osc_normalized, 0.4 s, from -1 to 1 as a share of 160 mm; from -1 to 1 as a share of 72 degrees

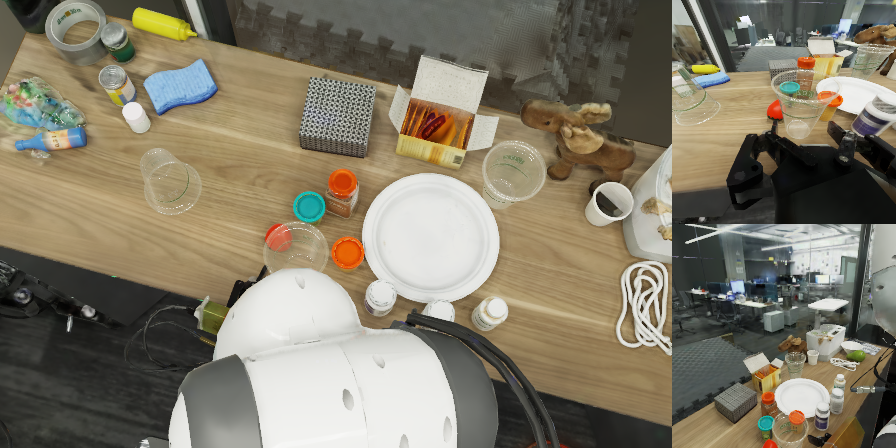R 469 188 41, 91 -8 -40, -10 -100 -1, 81. Camera 259 62 1082, 28 8 -96, 26 -97 0

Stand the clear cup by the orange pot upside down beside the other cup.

[0.064, -0.005, -0.009, 0.000, 0.000, 0.000, -1.00]
